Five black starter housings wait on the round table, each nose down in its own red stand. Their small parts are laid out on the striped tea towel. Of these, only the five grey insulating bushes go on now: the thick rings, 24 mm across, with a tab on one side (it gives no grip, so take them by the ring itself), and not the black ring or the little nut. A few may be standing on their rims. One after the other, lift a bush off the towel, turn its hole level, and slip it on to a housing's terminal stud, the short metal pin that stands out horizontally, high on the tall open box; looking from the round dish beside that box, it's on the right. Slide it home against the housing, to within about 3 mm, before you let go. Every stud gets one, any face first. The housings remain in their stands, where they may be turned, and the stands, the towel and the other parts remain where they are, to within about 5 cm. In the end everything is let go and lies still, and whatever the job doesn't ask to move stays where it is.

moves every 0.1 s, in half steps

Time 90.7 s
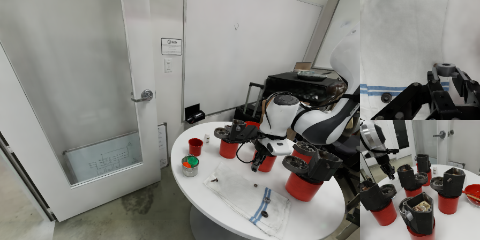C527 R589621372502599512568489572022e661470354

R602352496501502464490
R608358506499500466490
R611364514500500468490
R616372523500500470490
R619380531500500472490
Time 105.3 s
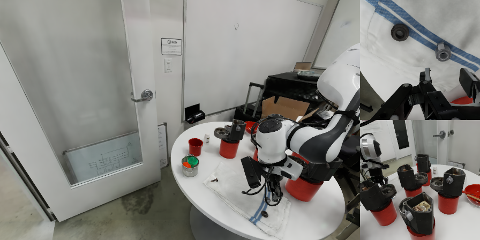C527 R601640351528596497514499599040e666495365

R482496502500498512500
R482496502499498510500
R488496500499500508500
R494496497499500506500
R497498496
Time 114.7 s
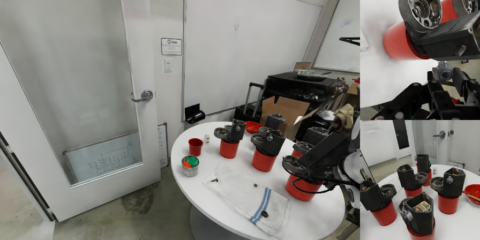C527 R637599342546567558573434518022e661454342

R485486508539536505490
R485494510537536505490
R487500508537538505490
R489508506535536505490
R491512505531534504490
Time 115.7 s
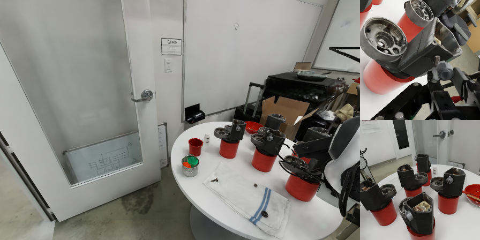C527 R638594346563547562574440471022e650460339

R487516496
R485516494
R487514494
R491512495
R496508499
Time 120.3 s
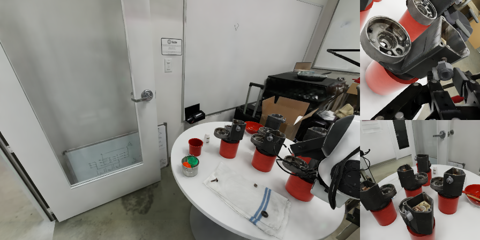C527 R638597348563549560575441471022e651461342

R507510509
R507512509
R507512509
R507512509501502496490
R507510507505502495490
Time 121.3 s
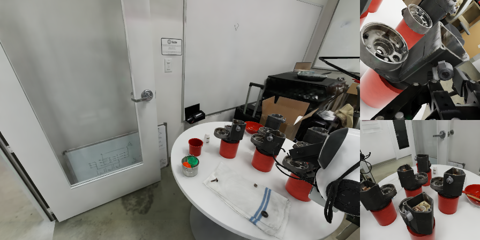C527 R640598351565537566570438466022e644467340

R517506518539506473490
R514504512528508480490
R510504511519508487490
R511502511513508492490
R511502511511508494490
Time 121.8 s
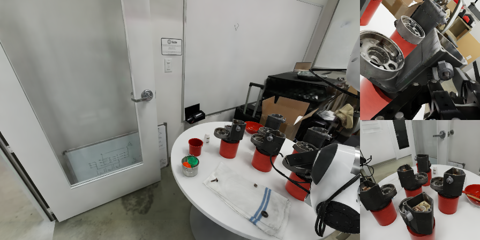C527 R641598353567525570566436459022e638474339

R511502511511508494490
R511502511509508495490
R511502511509508495490
R511502511509506495490
R511502511509506495490
R513502510509506495490
R511502511509506495490
R506502503509506495518
R502502498509506495518
R497502490509506495518
R491502481509506495511
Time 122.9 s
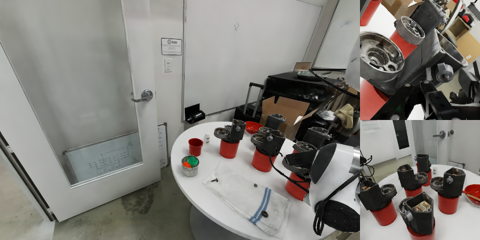C527 R641598353567525569566437459039e638474339

R482498468509506493500
R476494457509506493500
R462474442509506493500
R450456430509506493500
R451444434509506493500
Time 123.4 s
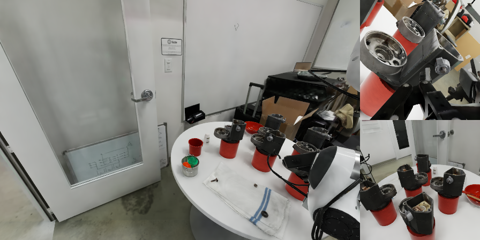C527 R635596347568524570565437458040e636475336

R454436442507506493500
R473450461507506493500
R489464477507506493500
R500476486505506493500
R504482487505506491500
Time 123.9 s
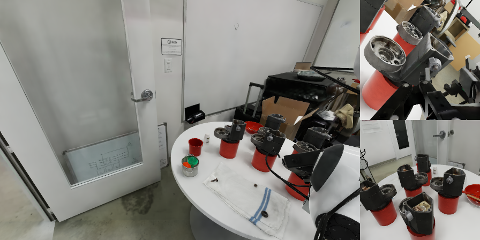C527 R630591343567524570566438458040e634473333

R504484487505506491500
R504484487505506491500
R500488488503504494500
R499494490
R497500492
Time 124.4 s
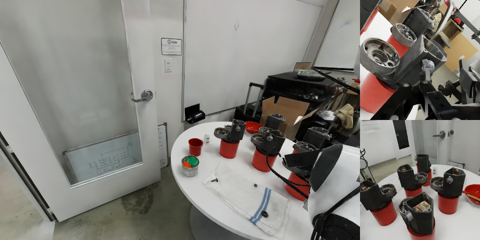C527 R631588342570521569563437455040e634473332

R499504496
R500506498
R502506500
R502504502
hold
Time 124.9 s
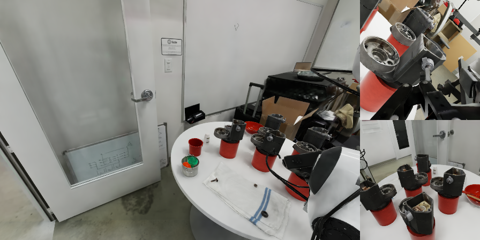C527 R630588341570520569562436455040e633474332

hold
hold
hold
hold
hold
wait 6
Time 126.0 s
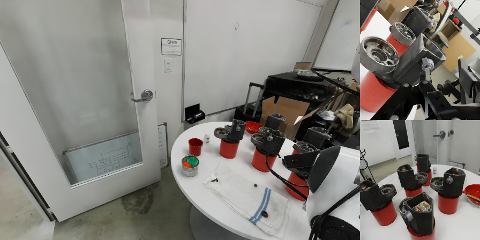C527 R631588341570520568562436455040e633474332

hold
hold
hold
hold
hold
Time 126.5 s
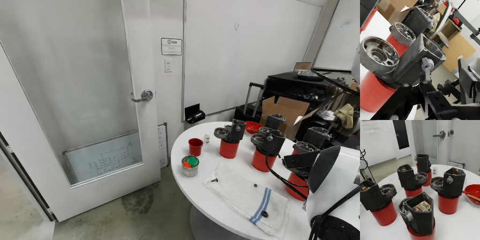C527 R631588341570520568562436455040e633474332

done
